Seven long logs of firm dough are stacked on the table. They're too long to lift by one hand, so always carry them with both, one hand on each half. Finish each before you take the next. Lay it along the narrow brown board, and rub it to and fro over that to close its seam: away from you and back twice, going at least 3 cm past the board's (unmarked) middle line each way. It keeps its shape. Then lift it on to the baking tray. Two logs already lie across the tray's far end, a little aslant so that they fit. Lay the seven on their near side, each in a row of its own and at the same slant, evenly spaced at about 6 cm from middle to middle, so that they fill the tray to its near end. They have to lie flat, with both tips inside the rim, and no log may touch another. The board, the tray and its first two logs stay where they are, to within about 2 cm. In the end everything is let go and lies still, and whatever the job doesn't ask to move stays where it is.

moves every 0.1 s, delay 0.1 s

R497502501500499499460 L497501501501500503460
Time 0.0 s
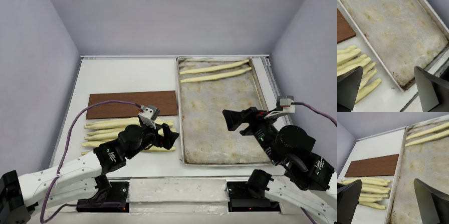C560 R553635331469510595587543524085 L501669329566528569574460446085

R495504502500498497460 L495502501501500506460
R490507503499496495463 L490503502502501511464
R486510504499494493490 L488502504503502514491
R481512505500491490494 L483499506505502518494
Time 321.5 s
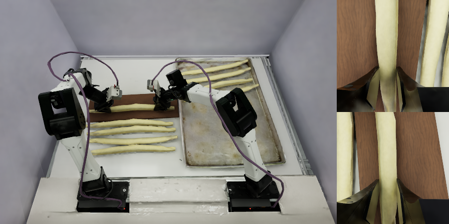C560 R481706376417556501503503600027 L429707373556582507514499401027

R506484486 L504484488497499497490
R506484486 L505484488496499497490
R506484487499497500490 L505484487496498497490
R506484487498497500490 L505484487496498497490
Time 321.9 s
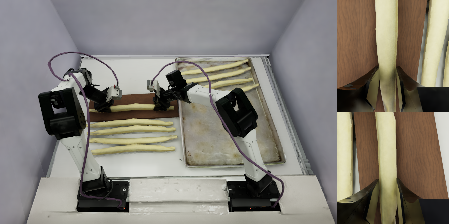C560 R481707376417556502504502600027 L429707373556582507513500401027

R506484486498497500490 L505484487496498497490
R506484488499497500490 L505485489496498497490
R506485493501497501490 L505488494498499497490
R504490498502497501490 L504493499499498497490
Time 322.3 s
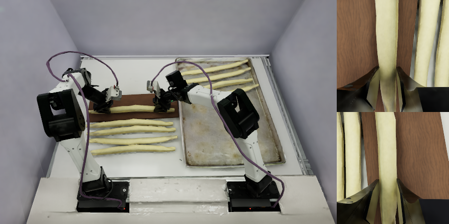C560 R481704372418557500504505600027 L429704370556583504513497401027

R503495501502497501490 L502497502
R501498503503497501490 L501500504
R501498504503497501490 L500500505
R500498503503498501490 L500500505
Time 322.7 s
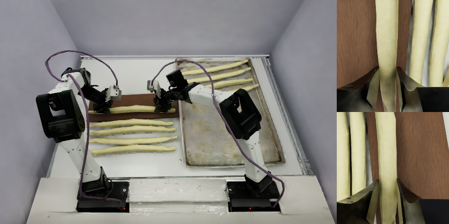C560 R482703371418557499503506600027 L430703369557582504513495401027

R499497503503498501490 L499500505
R498497503503498501490 L498501505
R498497503503499501490 L497501504
R498497502 L497502504
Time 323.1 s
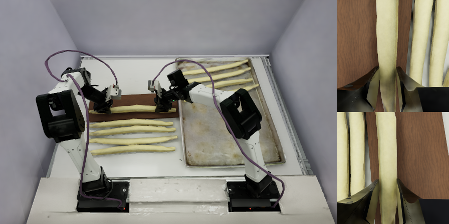C560 R483703372418557499502505600027 L431702369559581504513496401027

R497497501 L497502503
R497498501 L497503503
R497498501 L497503502
R497498500 L497504502
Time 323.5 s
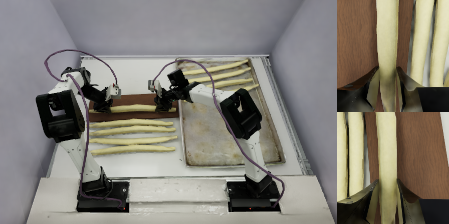C560 R483703372418557499502504600027 L431702370559581505514496401027

R498498500 L497504501
R498498500 L497504501
R495503496503499502490 L494510494501500503490
R492507491506499503490 L491517487502500504490
R492511489505499503490 L492520485502500504490
R493510488504499502490 L492518483501501503490
R493504494503500502490 L492510489502501504490
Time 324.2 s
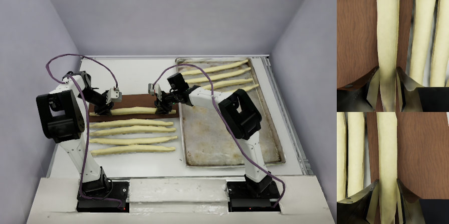C560 R482706371417556500501501600027 L431706368559580506515496401027

R494506496 L494508491502502504490
R494505497 L494507492501502504490
R494503498 L494505493501502504490
R494501507 L493502502501502504490
